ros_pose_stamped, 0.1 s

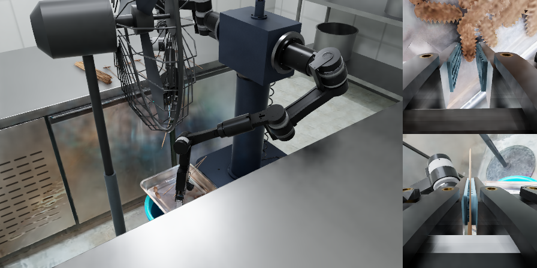R 417 -30 741, 40 68 -61, 31 -73 -61, 1. L 466 93 346, 16 4 -99, 67 73 14, 18. Camera 1024 1099 1522, -46 -69 -56, -83 56 0
right_pose: {position: {x: 0.4166, y: -0.0296, z: 0.7411}, orientation: {x: -0.895, y: -0.070, z: -0.252, w: 0.362}}
right_gripper: {position: 0.0014}
left_pose: {position: {x: 0.4661, y: 0.0926, z: 0.3459}, orientation: {x: 0.362, y: 0.928, z: 0.049, w: 0.067}}
left_gripper: {position: 0.0176}

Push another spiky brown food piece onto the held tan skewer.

right_pose: {position: {x: 0.4165, y: -0.0296, z: 0.7411}, orientation: {x: -0.895, y: -0.070, z: -0.252, w: 0.362}}
right_gripper: {position: 0.0000}
left_pose: {position: {x: 0.4640, y: 0.0940, z: 0.3458}, orientation: {x: 0.360, y: 0.929, z: 0.050, w: 0.064}}
left_gripper: {position: 0.0189}
